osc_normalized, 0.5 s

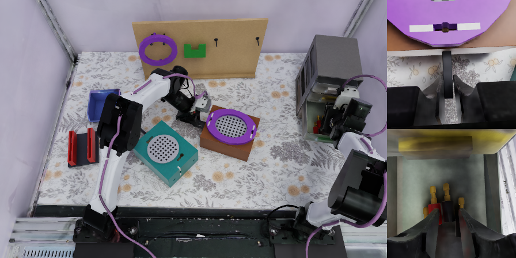R 358 -436 96, 78 -13 -61, -17 -99 0, 27. L 386 18 46, -25 -70 -67, -94 34 0, 11. Camera -173 12 972, 50 2 -87, 1 -100 -2

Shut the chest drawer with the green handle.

[-0.272, 0.105, 0.417, 0.012, -0.018, 0.014, 0.39, 0.000, 0.069, 0.354, 0.012, 0.027, 0.028, 0.12]
